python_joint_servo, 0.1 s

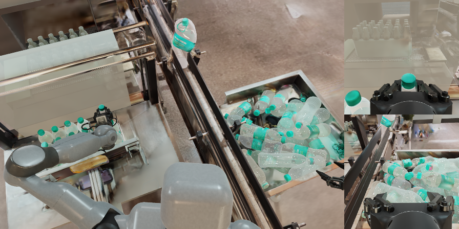R joints 24 -39 -38 91 56 -32 -80, 287 -575 306, 71 39 -59, 47 -88 -3, 89. L joints 109 34 -53 -110 -126 -17 -50, 614 416 143, 82 35 -45, 39 -92 -1, 29. Camera -127 5 1296, 53 3 -85, 6 -100 0
right.servo_j([0.419, -0.677, -0.657, 1.595, 0.983, -0.559, -1.388])
right.gripper.move(0.089)
left.servo_j([1.901, 0.593, -0.927, -1.916, -2.196, -0.288, -0.876])
left.gripper.move(0.029)

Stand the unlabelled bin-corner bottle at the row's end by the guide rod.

left.servo_j([1.939, 0.609, -0.932, -1.916, -2.190, -0.326, -0.880])
left.gripper.move(0.000)
